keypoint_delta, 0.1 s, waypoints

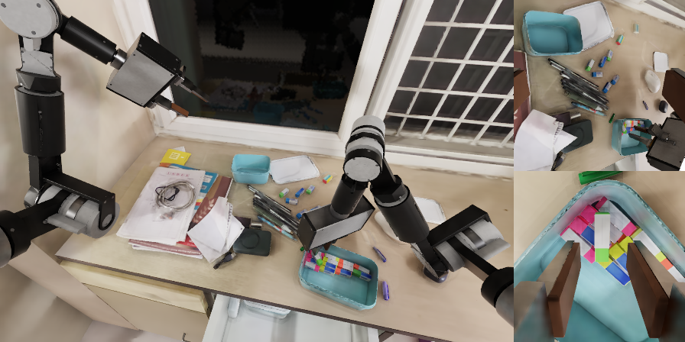R 158 550 304, -3 100 7, 93 0 38, 25. L -152 289 533, 66 70 26, 75 -63 -22, 74. Base. Camera 629, 0 69 72, 100 0 0

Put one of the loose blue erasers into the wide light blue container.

R501498505494500498503500499 L502498500499503502497502501 B499500499
